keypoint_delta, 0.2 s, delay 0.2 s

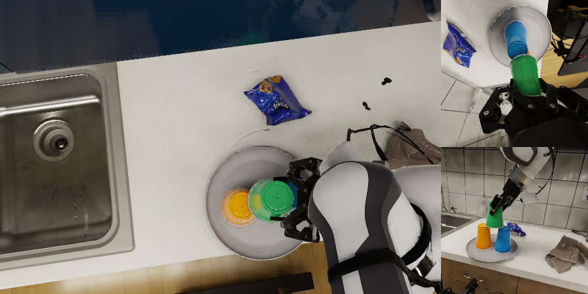R 108 711 29, -54 84 4, -11 -3 -99, 69. Camera 907, 0 98 18, 100 0 0

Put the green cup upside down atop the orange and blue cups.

R496504499503498522498501487
